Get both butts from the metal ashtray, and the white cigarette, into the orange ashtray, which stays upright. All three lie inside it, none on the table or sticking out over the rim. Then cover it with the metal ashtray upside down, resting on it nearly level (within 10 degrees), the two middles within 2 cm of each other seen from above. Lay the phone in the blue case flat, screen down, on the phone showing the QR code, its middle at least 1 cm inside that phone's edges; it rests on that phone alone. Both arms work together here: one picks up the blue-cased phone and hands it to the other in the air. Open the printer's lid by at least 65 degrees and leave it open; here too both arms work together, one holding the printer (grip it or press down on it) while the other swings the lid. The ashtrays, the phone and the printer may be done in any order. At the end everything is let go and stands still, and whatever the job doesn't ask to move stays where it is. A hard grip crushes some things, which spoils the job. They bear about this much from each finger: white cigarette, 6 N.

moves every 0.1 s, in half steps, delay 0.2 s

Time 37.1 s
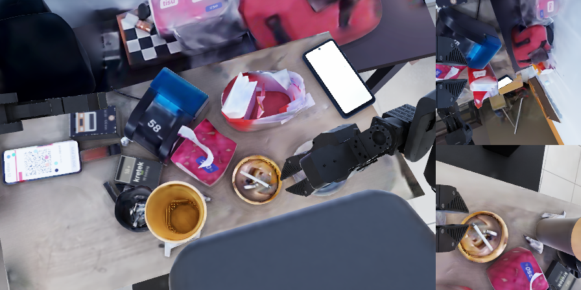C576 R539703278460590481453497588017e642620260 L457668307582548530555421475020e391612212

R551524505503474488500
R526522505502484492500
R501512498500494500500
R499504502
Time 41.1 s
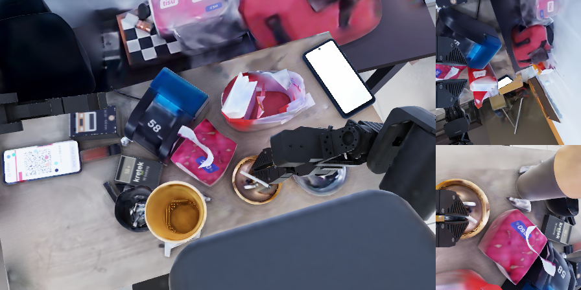C576 R523709285447585495489500599007e629644247 L457668307582548530555421475020e391612212

R501508498500500500514
R500502500500500500511
R500500500500500500508
hold
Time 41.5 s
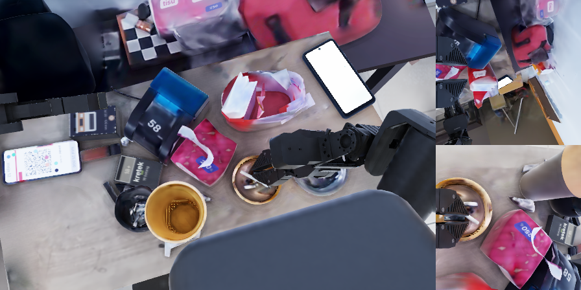C576 R523711285447585495489500599009e629644247 L457668307582548530555421475020e391612212

hold
hold
R500490500
R502478501
R513466506516496496500
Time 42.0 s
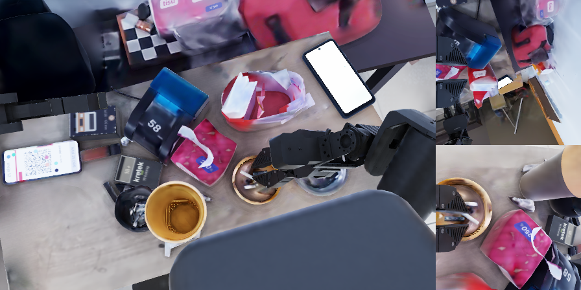C576 R523711285447585495489500599017e629644247 L457668307582548530555421475020e391612212

R523462513527492493500
R536476511541484487500
R549492517555480485500
R555500506557478483500
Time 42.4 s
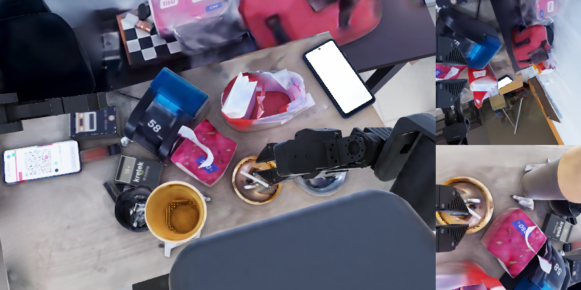C576 R526705288450587506486485598017e633639248 L457668307582548530555421475020e391612212

R558506502556478481500
R557508496554478480500
R560508493556478481500
R570512481547476483500
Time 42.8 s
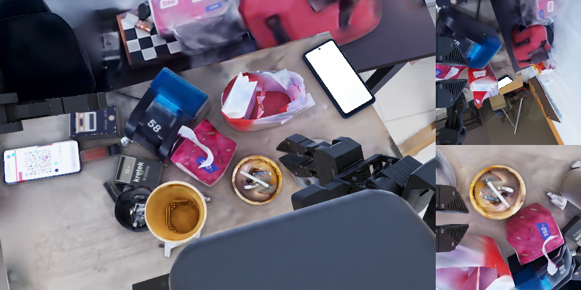C576 R535703293456583534472451583017e641627250 L457668307582548530555421475020e391612212

R577516473539476487500
R584512464523472492500
R590512449506470495500
R595506447501468498500
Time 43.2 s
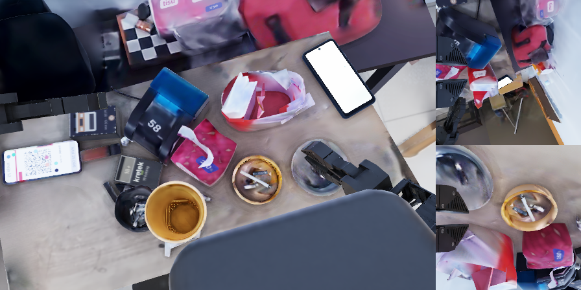C576 R549702292455568557455427551017e646613254 L457668307582548530555421475020e391612212

R595508440498466501500
R575522451496466501500
R553532470496468499500
R524526488498478499500
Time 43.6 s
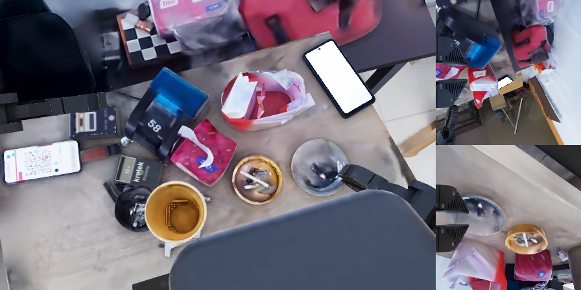C576 R565703281441566546447425539017e645591269 L457668307582548530555421475020e391612212

R510520501500486500500
R501510504500494500500
R501506504
hold
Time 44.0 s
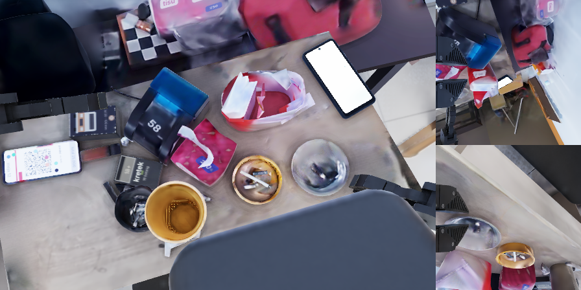C576 R569708278435567537442426533017e643588272 L457668307582548530555421475020e391612212

hold
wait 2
R498502501
R494506505
R486512511
